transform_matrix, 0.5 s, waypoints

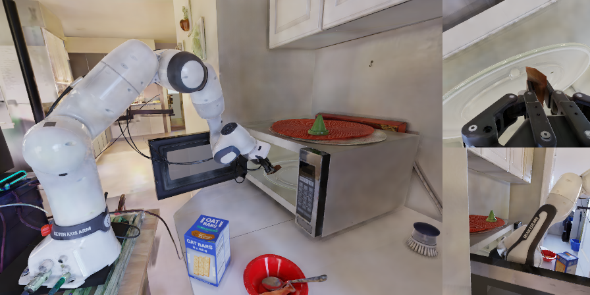R 666 364 110, 67 30 -69, -1 92 39, 17. Camera 301 -510 491, 13 95 -27, 99 -15 -4
matrix: -0.747 -0.007 0.665 0.666 0.255 0.921 0.296 0.364 -0.614 0.390 -0.686 0.110; gripper: 0.017

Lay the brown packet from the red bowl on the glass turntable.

matrix: -0.755 -0.010 0.656 0.670 0.244 0.924 0.294 0.363 -0.609 0.382 -0.695 0.104; gripper: 0.000
